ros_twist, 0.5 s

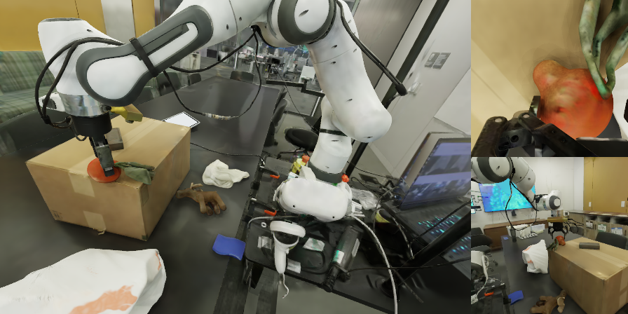R 633 315 307, -2 -2 -100, -84 55 1, 87. Camera 205 647 678, 16 -83 -53, -95 -28 16

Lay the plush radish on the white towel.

twist: {linear: {x: -0.001, y: -0.001, z: -0.003}, angular: {x: 0.00, y: 0.01, z: 0.00}}
gripper: {position: 0.087}
